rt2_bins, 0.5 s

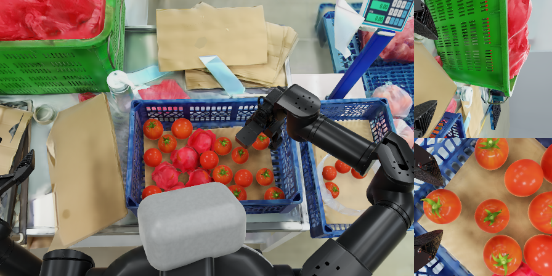R 465 -219 286, 0 1 -100, 71 70 1, 71. L 377 455 509, 90 -34 -26, -35 -94 1, 92. Camera 12 -26 1397, 38 -1 -92, -2 -100 1

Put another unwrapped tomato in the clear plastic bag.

0 128 128 121 127 128 128 91 128 128 128 128 128 128 0
